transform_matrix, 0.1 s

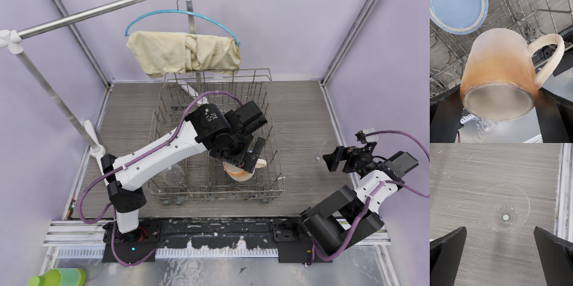R 241 -446 140, 88 19 -44, 18 -98 -6, 88. L 163 -66 252, 23 -33 -92, -49 -85 18, 86. Camera -112 -6 856, 50 1 -87, -1 -100 -1
right matrix: 0.448 0.179 0.876 0.241 0.023 -0.982 0.189 -0.446 0.894 -0.064 -0.444 0.140; gripper: 0.088
left matrix: 0.841 -0.491 0.229 0.163 -0.408 -0.852 -0.327 -0.066 0.355 0.182 -0.917 0.252; gripper: 0.086

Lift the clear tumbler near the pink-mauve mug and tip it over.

right matrix: 0.422 0.206 0.883 0.236 0.079 -0.979 0.190 -0.454 0.903 -0.010 -0.429 0.097
left matrix: 0.840 -0.502 0.206 0.162 -0.460 -0.860 -0.221 -0.065 0.288 0.091 -0.953 0.228; gripper: 0.044
